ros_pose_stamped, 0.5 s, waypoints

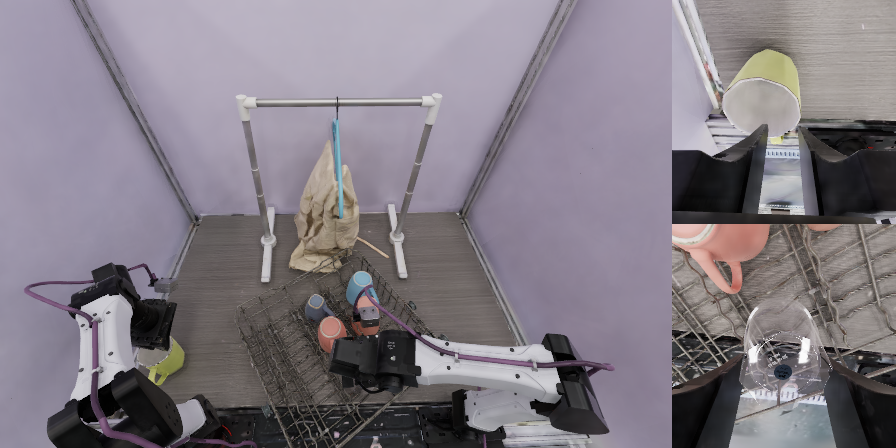R 97 -68 129, 43 8 -90, 9 -100 -4, 71. L 173 437 147, 18 4 -98, -4 -100 -5, 32. Camera -90 10 851, 68 -3 -73, -4 -100 0
right_pose: {position: {x: 0.0975, y: -0.0684, z: 0.1290}, orientation: {x: -0.974, y: -0.040, z: -0.220, w: 0.030}}
right_gripper: {position: 0.0714}
left_pose: {position: {x: 0.1726, y: 0.4369, z: 0.1467}, orientation: {x: -0.995, y: 0.023, z: -0.090, w: 0.021}}
left_gripper: {position: 0.0316}

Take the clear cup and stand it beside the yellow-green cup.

right_pose: {position: {x: 0.1039, y: -0.0602, z: 0.1921}, orientation: {x: -0.958, y: 0.004, z: -0.207, w: 0.199}}
right_gripper: {position: 0.0309}
left_pose: {position: {x: 0.1814, y: 0.3688, z: 0.1921}, orientation: {x: -0.979, y: 0.003, z: -0.119, w: -0.165}}
left_gripper: {position: 0.0322}
